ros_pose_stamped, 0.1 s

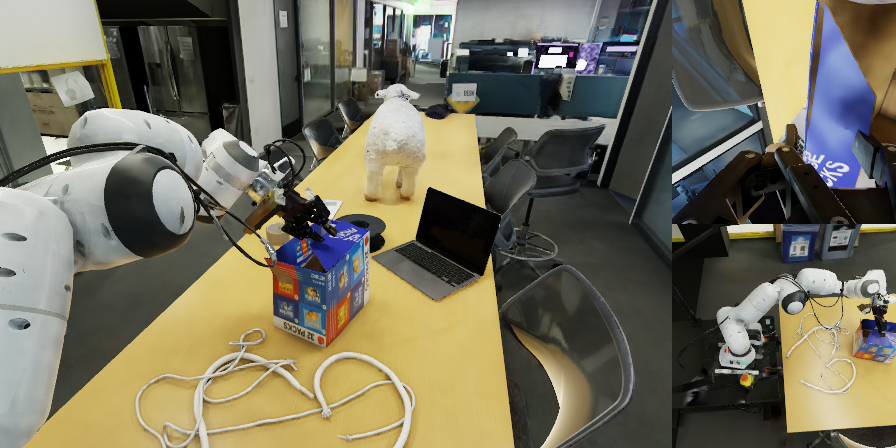R 789 8 257, 18 -71 -68, 14 70 -70, 46. Camera -7 -272 706, 85 27 -44, 30 -95 -1
pose: {position: {x: 0.7885, y: 0.0079, z: 0.2566}, orientation: {x: 0.028, y: 0.916, z: -0.386, w: 0.110}}
gripper: {position: 0.0455}

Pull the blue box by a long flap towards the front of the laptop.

pose: {position: {x: 0.7947, y: 0.0066, z: 0.2552}, orientation: {x: 0.031, y: 0.912, z: -0.391, w: 0.118}}
gripper: {position: 0.0047}
